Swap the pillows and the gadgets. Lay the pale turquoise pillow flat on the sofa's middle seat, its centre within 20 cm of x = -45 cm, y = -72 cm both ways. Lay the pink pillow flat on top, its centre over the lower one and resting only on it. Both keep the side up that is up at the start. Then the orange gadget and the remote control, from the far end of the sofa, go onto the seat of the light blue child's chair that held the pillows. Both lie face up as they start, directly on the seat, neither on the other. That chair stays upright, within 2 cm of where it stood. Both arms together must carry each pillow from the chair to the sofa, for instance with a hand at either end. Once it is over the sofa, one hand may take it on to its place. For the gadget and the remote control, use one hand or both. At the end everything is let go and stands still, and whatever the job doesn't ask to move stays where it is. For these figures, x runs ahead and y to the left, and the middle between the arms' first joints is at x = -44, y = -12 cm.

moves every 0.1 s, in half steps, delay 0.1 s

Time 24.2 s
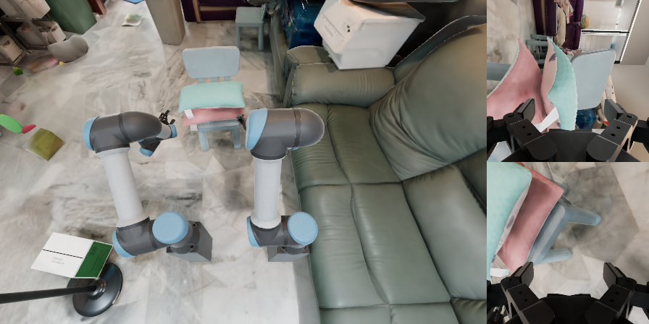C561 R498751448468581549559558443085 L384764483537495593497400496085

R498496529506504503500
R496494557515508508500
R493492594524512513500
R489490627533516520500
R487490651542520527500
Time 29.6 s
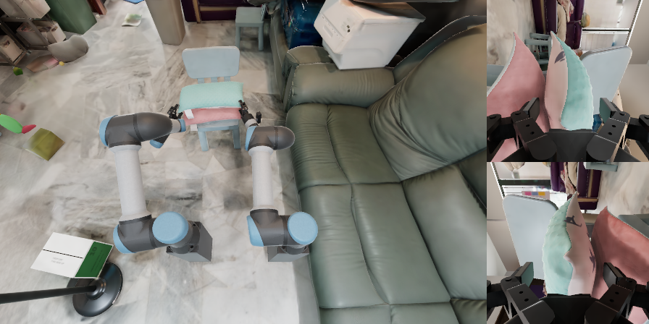C561 R492766509457497590499600503085 L393769502537495593498400495074

R495502519 L508512517
R494502517 L506512515
R496502515 L506512513
R496502513 L506512511
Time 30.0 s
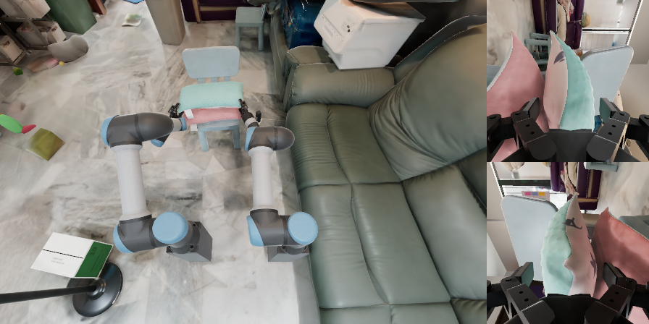C561 R492766511457497590499600503085 L394769504537495593498400495074

R495502511 L506512511
R495502509 L505512509
R495502509 L505512507
R495502507 L503512508
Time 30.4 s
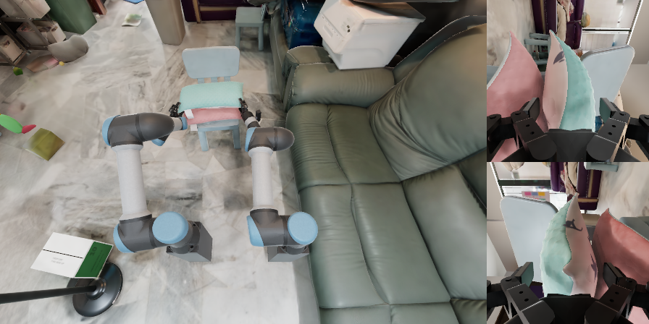C561 R492766513457497590499600503085 L394769506537495593498400495074

R495502507 L503512506
R495502507 L503512506
R497502506 L503514506
R497502506 L503514506
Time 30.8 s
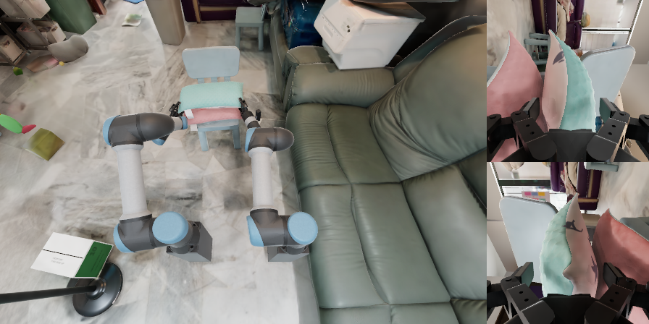C561 R491766514457497590499600503085 L394769507537495593498400495074

R497502506 L503514506
R497502506 L503512506
R495502507 L505512505
R495502507 L505512505
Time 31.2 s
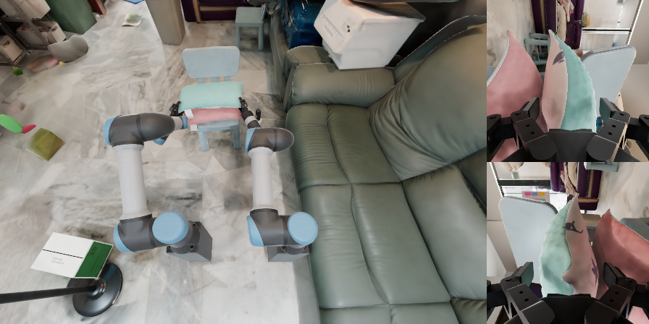C561 R491766515457497590499600503085 L395769508537495593498400495074

R495502507 L505512505
R497504505 L503514504
R496504503 L502514502
R496504501 L502514500
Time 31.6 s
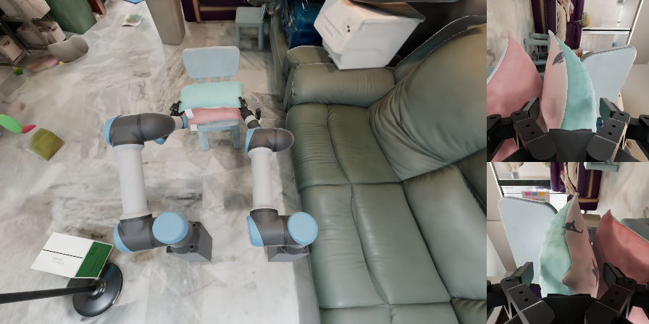C561 R491766515457497590499600503085 L395769509537495593498400495074

R498502498 L502512500
R498502498 L502512500
L502512500
L502510500
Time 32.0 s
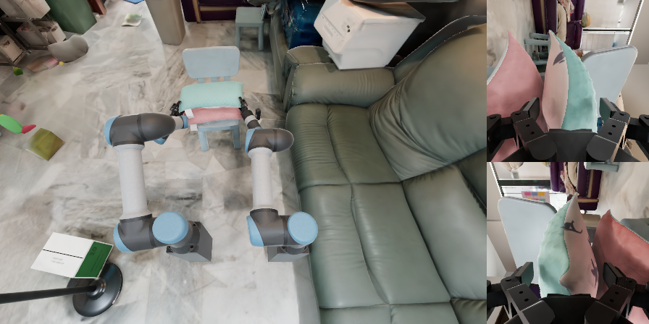C561 R491767516457497590499600503085 L395769509537495593497400495074

L502506498
L500504498
hold
hold
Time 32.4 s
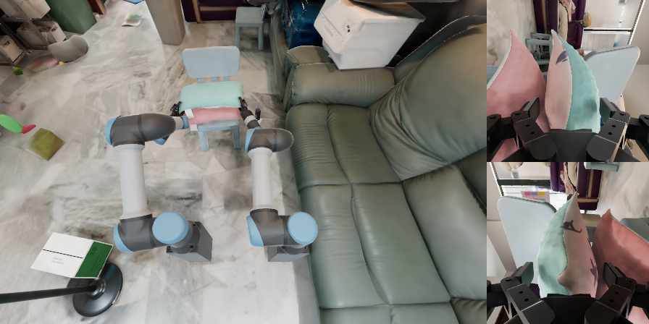C561 R491767516457497590499600502085 L395771509537495593497400496074

hold
hold
R500500500500498500460 L500498500502500500460
R500500500500498500460 L500498500502500500460
R500500500500498500460 L500498500502500500460
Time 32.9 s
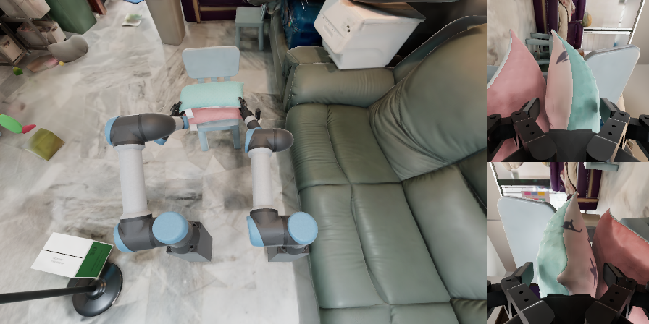C561 R491767515456497590499600502085 L395771509537495593497400496074

hold
R502500502500500500460 L500500500500500500460
R500498500500500500460 L500500500500500500460
R498498500500500500460 L500500500500500500460
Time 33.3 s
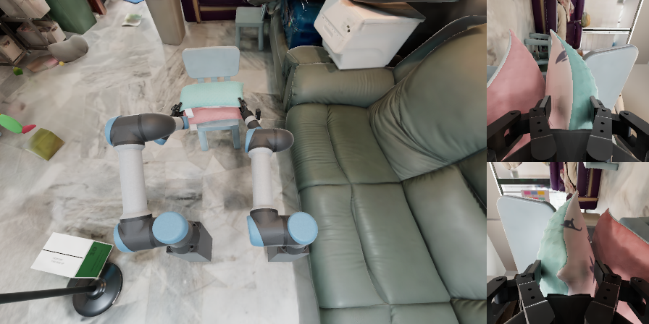C561 R491767515456498590499600502063 L395770509537494593497400495045

R498498500500500500460 L500500500500500500460
L500500500500500500460
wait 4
R499488494 L499492494
R500478486 L500484488498502498490
R501470478 L502476482
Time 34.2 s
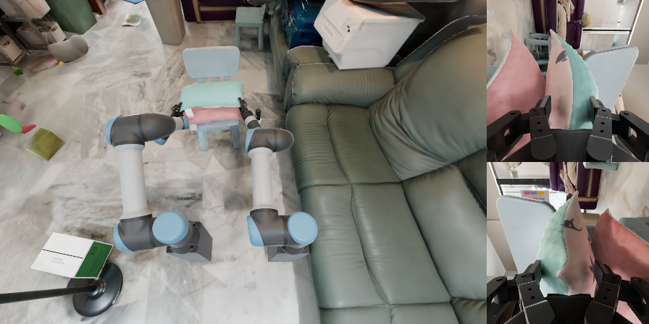C561 R491767515456498590499600502063 L395770508537495593497400495045

R500460474500502500490 L501466478
R502454471 L503460475
R502450469 L503458475
R502448469500502498490 L503456475498502498490
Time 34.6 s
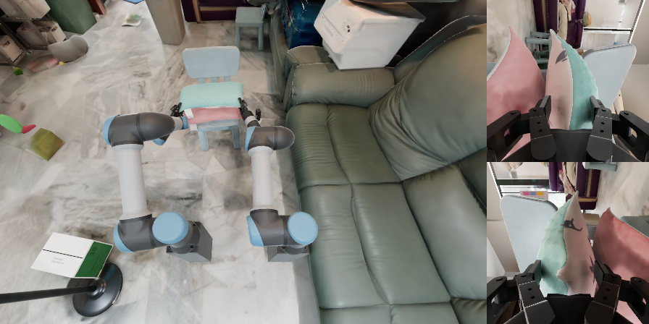C561 R491764512457499590500600501063 L396768506538495592497400496045

R502448469 L501456476
R501456476 L502464482
R501458476 L502464482
R503458475500502498490 L503466481498502498490
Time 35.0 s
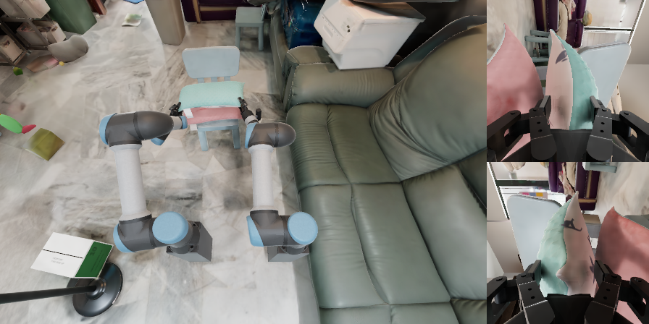C561 R492760509457500590500600500063 L396764503538496592496400497046

R502456471 L503464479
R504452469499502496490 L505464477498502498490
R504452467 L505462477497502496490
R506450467497502496490 L505462475497504496490
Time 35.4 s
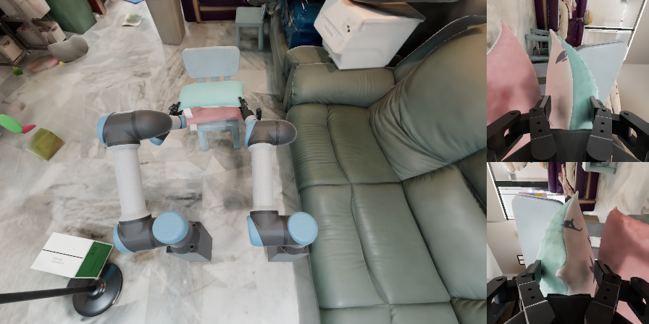C561 R492756506458501591501600499063 L397762500539497592495400498046

R506450467 L507462475
R506452467 L507462477498504498490
R508452467498502498490 L509462477496504499490
R509454466498502498490 L511462476
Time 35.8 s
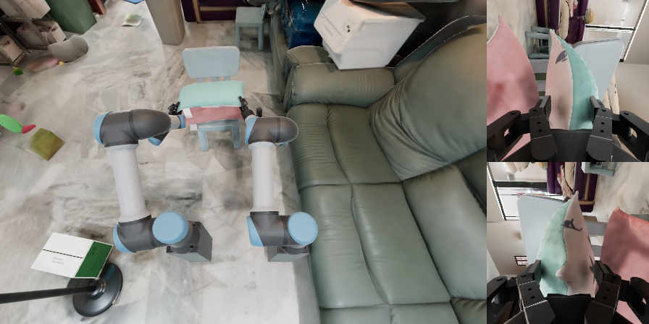C561 R493752502459503591502600498063 L397758497540497592494400500046

R511454466497504496490 L513464476495504497490
R511454466 L513464474
R513454466497504496490 L515466474495504497490
R513454466 L515466474
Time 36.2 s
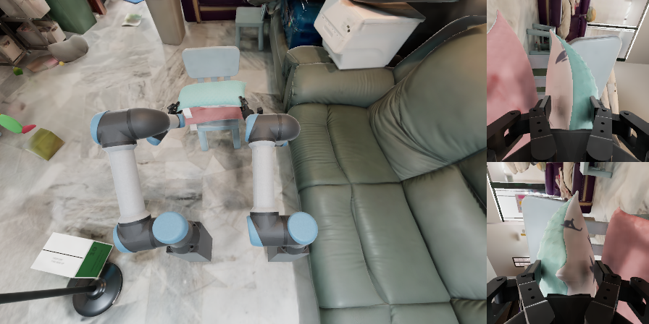C561 R494748498460505591503600496063 L398755494541499591493400502046

R515454466497502496490 L517466475495502497490
R516456468 L517466475
R513464476 L516472482
R515466478498502498490 L516474482498502498490
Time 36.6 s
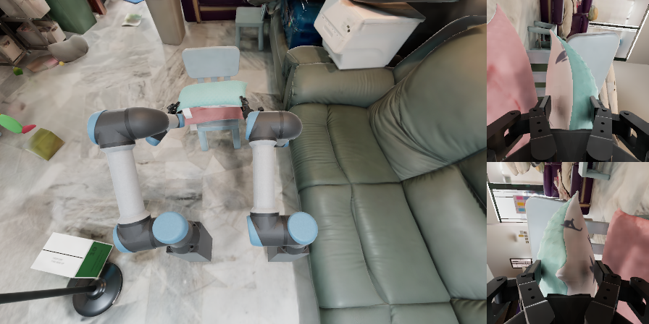C561 R495744494461508592505600494062 L400752491542500591491400504046

R515468478 L516474484
R517470477 L518476483498504498490
R517470479498502498490 L518476483
R517472479 L518478485
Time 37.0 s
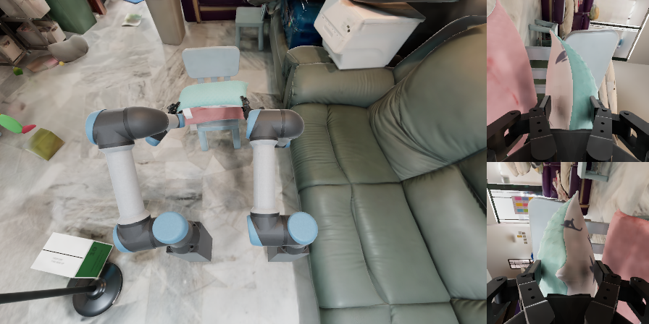C561 R497741491462509592505600492062 L401751489542501591491401505046

R516474482 L518478485498502498490
R516476484 L516480488
R514476486500502498490 L514480488
R512478486 L515482490
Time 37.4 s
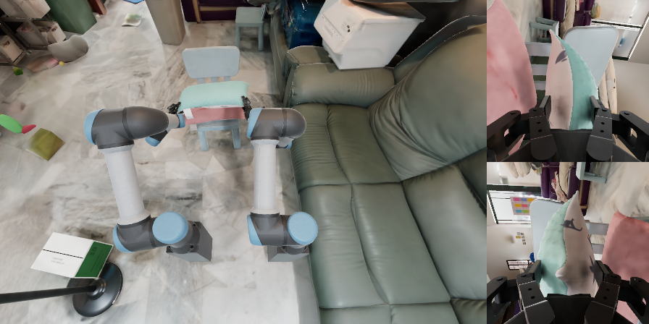C561 R498739489462510592506599491062 L403749487543502590490401506046

R511478488 L513482490498502498490
R511480488 L511484492
R511482490 L511484492
R509482491 L511484492
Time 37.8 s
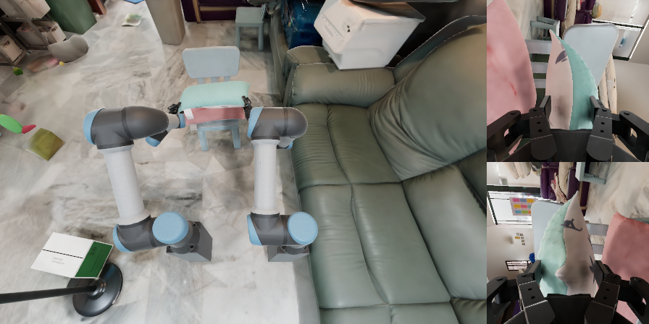C561 R499738487463511592506599491062 L404748486543502590490401507046

R509484493500500500490 L511484494
R509484493 L509484495
R507484493 L509486495
R507484493 L508486497
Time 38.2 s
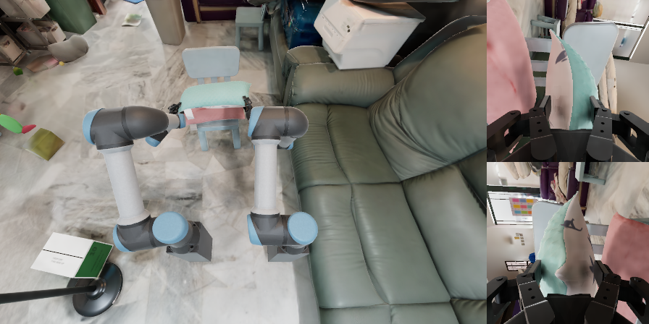C561 R500737486463512592507599490062 L405748485543503590489401508046

R507486495 L508486497
R507486495 L508486497
R507486495500500498490 L508486497
R505486495 L508486497500500500490
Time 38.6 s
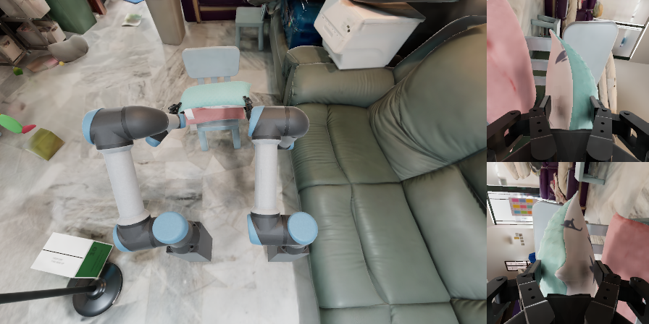C561 R501736485463512592507599490062 L405747484544503590489401508046

R505486495 L508486497
R505486495 L508486497
R507486495 L508486497
R505488495 L508486497
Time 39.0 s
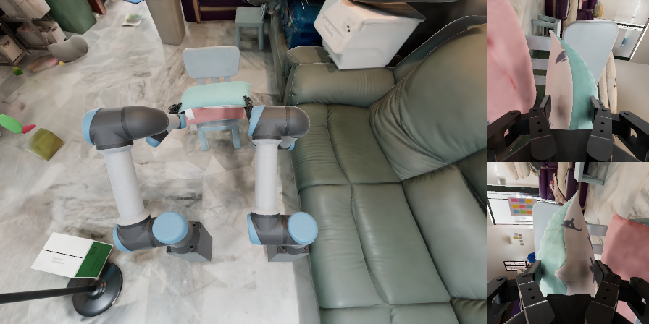C561 R501735485463513592507599489062 L406747484543503590489401509046

R505488495 L506486499
R504490497 L506488499
R504490497 L504488501
R504490499 L504488501
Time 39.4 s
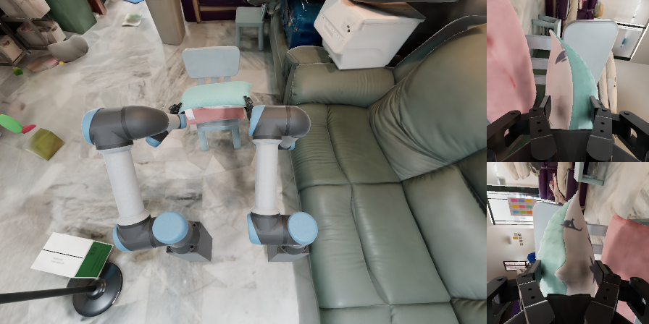C561 R502735484463513592507599489062 L406747483543503590489401509046

R502492500 L504488501
R502492500 L502490502
R500496500 L502494502
hold
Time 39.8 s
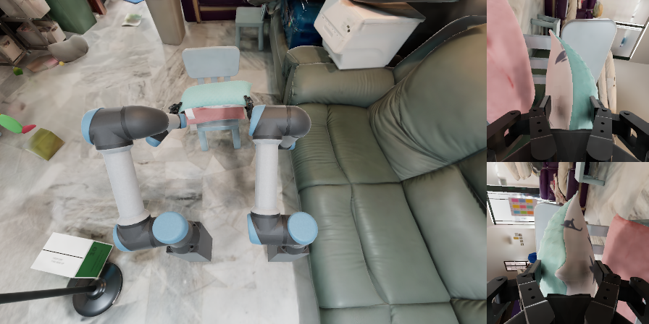C561 R502734484463512592507599490062 L407745483543503590489401508046

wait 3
R507496491498502500490 L509498493498502498490
R516492484 L516494486
R523488479496502499490 L525492478496502499490
R529484474 L531490476494502499490
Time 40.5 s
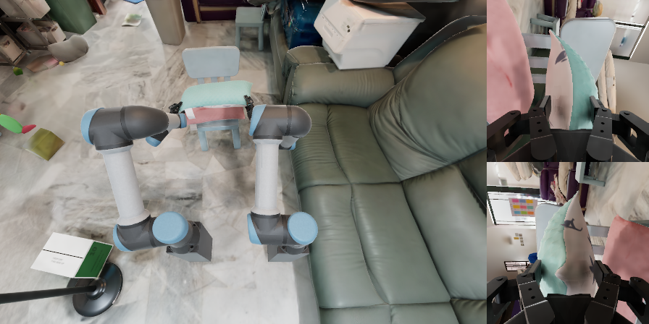C561 R503733484463512592508599490062 L407744483544503590489401508046

R530482472 L533490473494502499490
R532482471494500499490 L534490471494502497490
R532482469 L534490471494502497490
R532482469494500499490 L534490471495502497490
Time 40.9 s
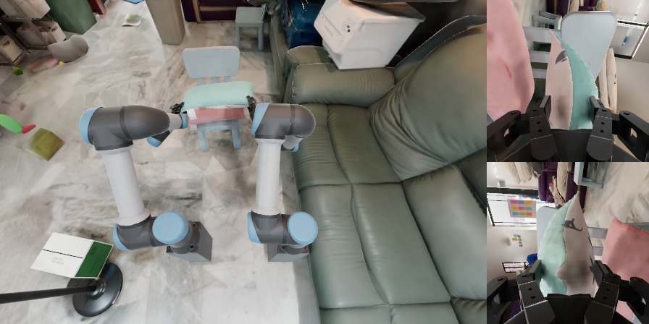C561 R507731480464514592508599488062 L411743480544504589489401511046

R532484471 L534492471
R534486471 L536492471496500499490
R537486473496502499490 L538492470
R537488473 L540494470496500499490
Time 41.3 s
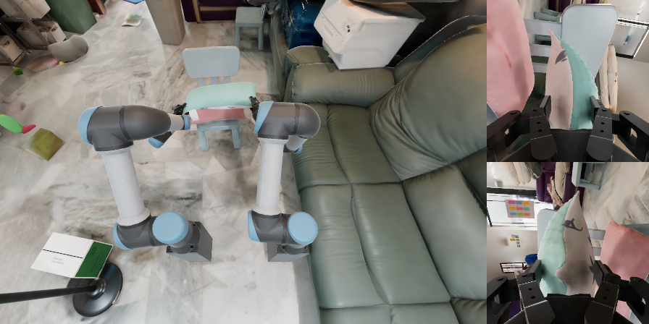C561 R511729477464516592509599486062 L415741477545505589488401512046

R539488472496502499490 L541494472
R539488472 L541494472496500499490
R539488472496500499490 L541494472
R539488474 L541494472496500499490
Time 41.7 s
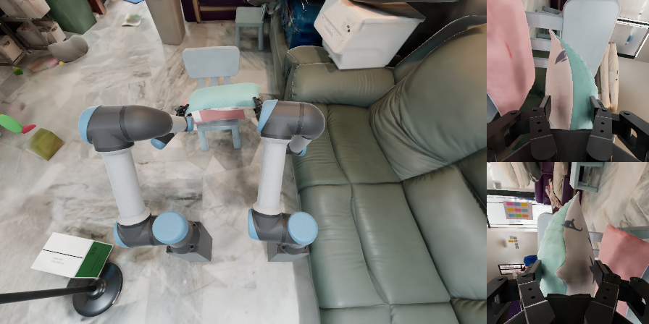C561 R515727473465518592509598485062 L420740473545507589488402514046

R528492480 L531496478
R530492482496500501490 L531496480
R530494482 L531498480496500499490
R533494479 L535498477
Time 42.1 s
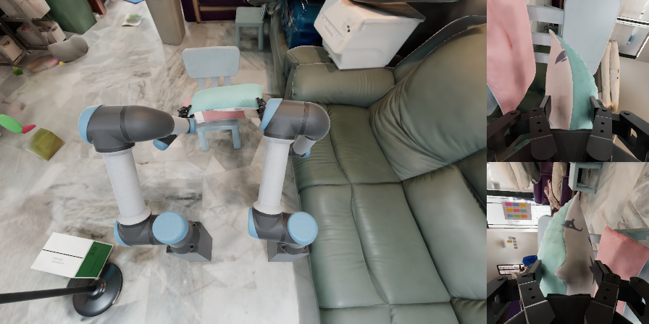C561 R520726471465519592510598484062 L424739470545508589487402515046

R537494477496500501490 L539498476
R539494476 L541498474496500499490
R539492476496500501490 L543498474
R541492476 L543498474496502499490
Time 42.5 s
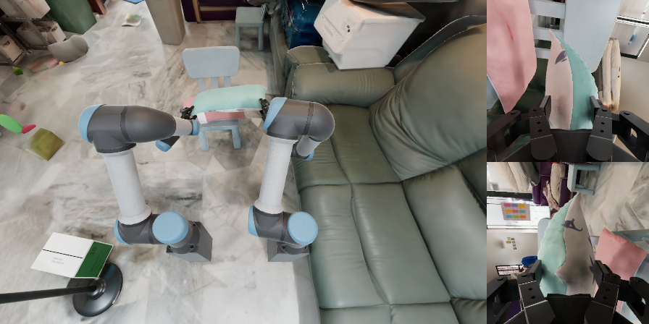C561 R524725468465520592510598483062 L429738468545508589487402516046

R539492476496500501490 L541498474
R539494476 L541498474496502499490
R539494476496500501490 L543498474
R541496476 L543500474496500499490
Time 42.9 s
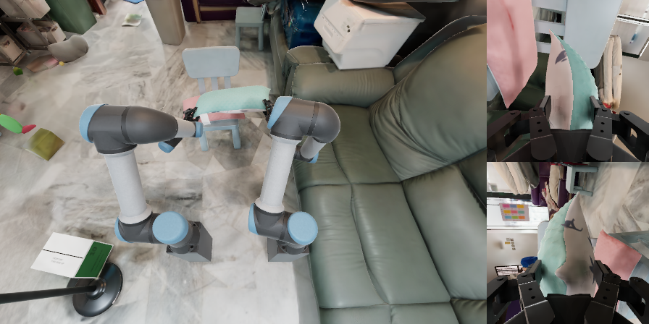C561 R529724465465521591510598481061 L434737465545509589487402517046

R541496476496500501490 L543500474
R541496476 L543500476496500499490
R541496476496500501490 L543500476
R541496476 L543500476496500499490
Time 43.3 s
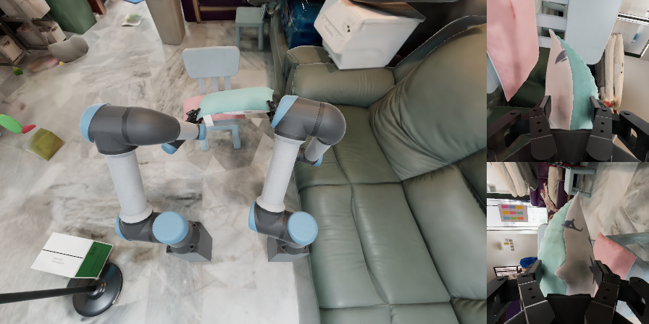C561 R534723462465522591510598480061 L439736462545510588486403518046

R541496476494500501490 L543498476
R541496476 L545498476496500501490
R541496476 L545498476
R541498476 L545500476496502501490
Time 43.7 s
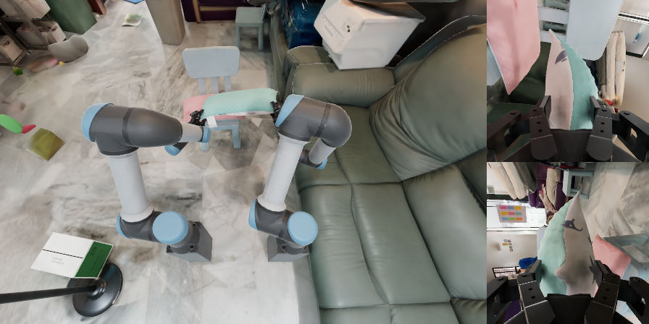C561 R539722460466523591510597479061 L444736459545511588486403520045

R541498476496500501490 L545500476
R541498476 L543500476
R541498476 L545500478496502499490
R541498476496502501490 L545500478
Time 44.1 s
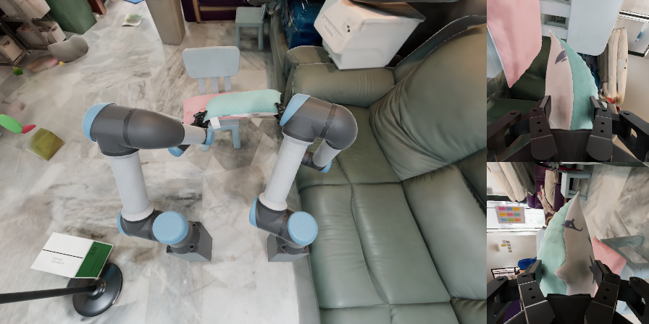C561 R545721457466524591510597478061 L449735456546512588487403521045

R541498476 L543500478
R541498476 L543500478496502501490
R541498476496502501490 L543500478
R541498476 L543500478
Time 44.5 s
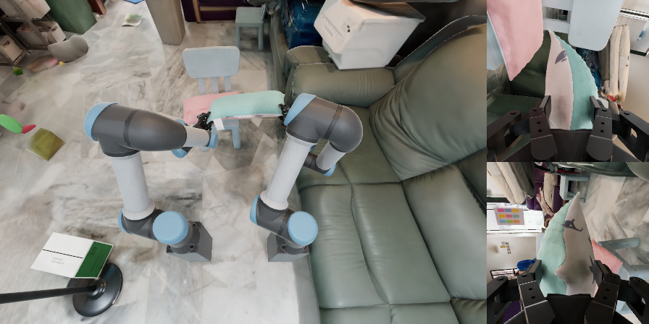C561 R550721454466525591510597477061 L455735454546513588486403522045

R541498476 L543500478496502501490
R541498476496500501490 L543500478
R541498476 L543500478496502499490
R541498474496500501490 L543500478
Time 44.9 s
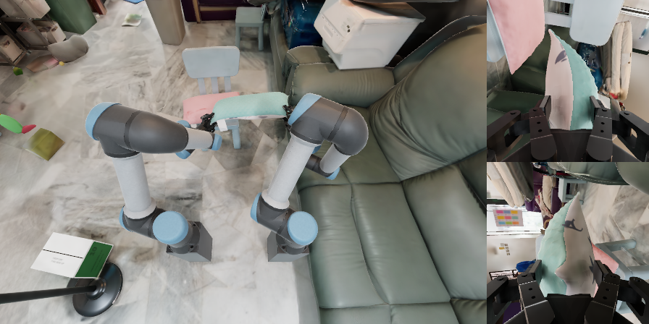C561 R555720451467526591510596476061 L460734451547514587487404523045

R541498474 L543502478496502499490
R541498474496502501490 L544500480
R541498474 L544500480496502501490
R541498474496502501490 L544500480
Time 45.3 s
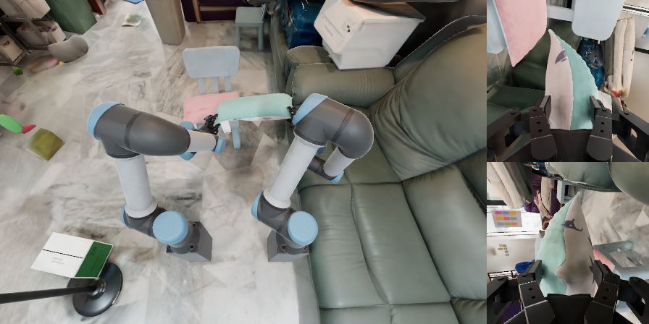C561 R560720448467527590510596475061 L465734449547515587487404524045

R541498474 L542500480496502501490
R541500474496502503490 L542500480
R541500474 L542500480496504501490
R541498474496504503490 L542500480
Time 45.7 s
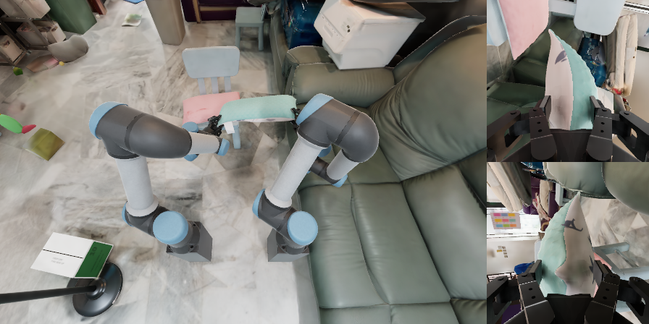C561 R565719445468528590510596473061 L470733447548516586487404525045

R539498474 L542500480
R539498472 L542500480496504501490
R539498472496504501490 L542500480
R539500472 L542500480
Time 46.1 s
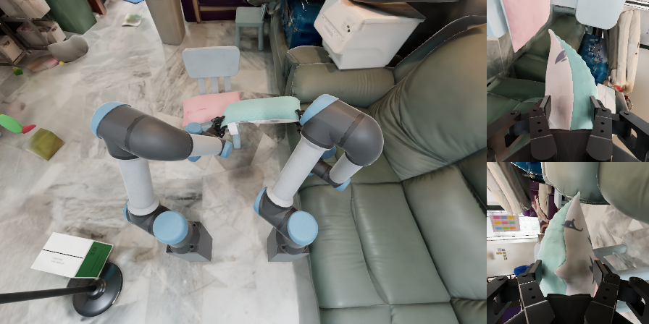C561 R570719442469529591509596472061 L475732444549517585488404526045

R539500472 L542502480496504501490
R541500472496502503490 L542502482
R541498472496502503490 L542500482496504501490
R541498472496504503490 L544500482
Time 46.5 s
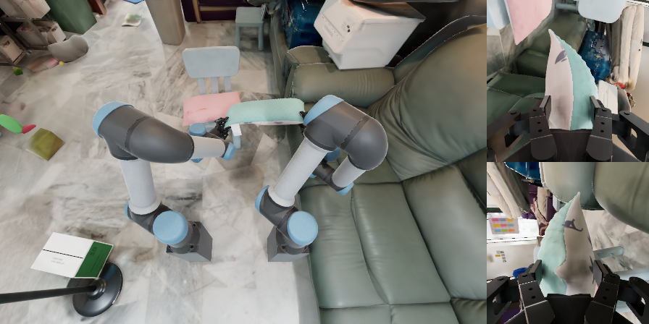C561 R575718438471530591509595471061 L480732442550518585488405527045

R539498472 L542500482496504501490
R538498470 L542500482
R538500470496504503490 L542500482496504501490
R538500470 L542502482496504501490
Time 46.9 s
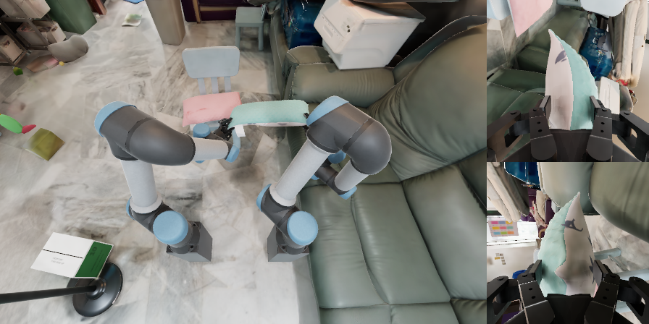C561 R580718435472531591508595470061 L485731440551519584489405529045

R538500470496504503490 L542502482496504501490
R538500470 L542502482496506501490
R538500470496504503490 L542500482496506501490
R538500468 L542500484496506501490
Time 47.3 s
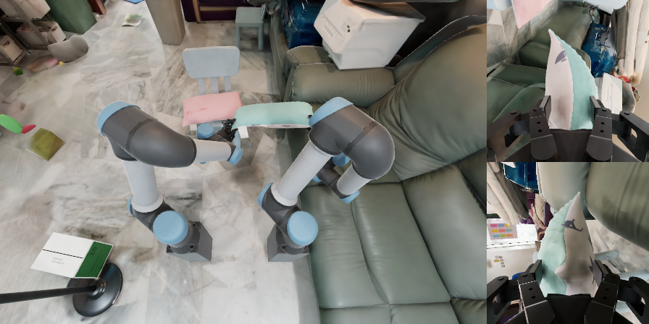C561 R585717432473532591508595469061 L490731438553520582489405530045

R538500470496504503490 L542500484
R538500468498506502490 L542500486
R536498469498506502490 L541500486498504500490
R536500469498506502490 L541500486
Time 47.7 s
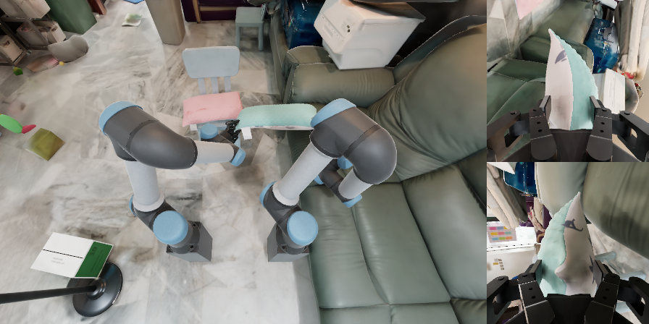C561 R590717428475533591507594468061 L495731436554521581490406531045

R536500469498506502490 L541498486498506500490
R538500468496506503490 L542498486498506500490
R538500468496506503490 L543498488498506500490
R538500468496506503490 L543498488498506500490
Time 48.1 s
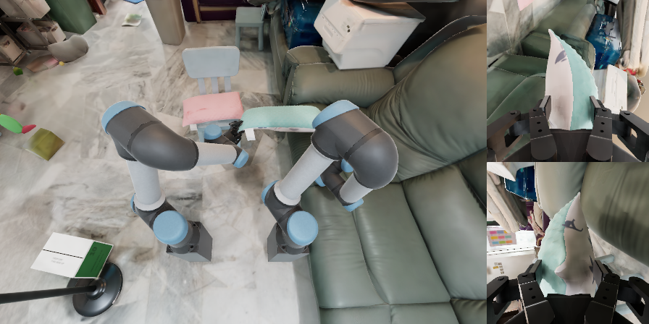C561 R594717424477533591506594467060 L499730434556522580491406532045

R536500469 L541498488498506500490
R536502469 L541498488498506500490
R536502469498504502490 L541498488498506500490
R536502467499506504490 L541498488498506500490
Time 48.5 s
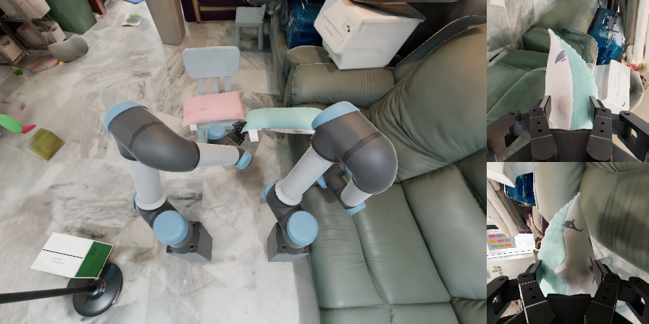C561 R599717420479534592505594466060 L504730432558522578492406533045

R536502467498506502490 L541498488498506502490
R536502467498506502490 L543498490498506502490
R536502467498506502490 L543498490498506502490
R536502467498506502490 L543500490498506500490
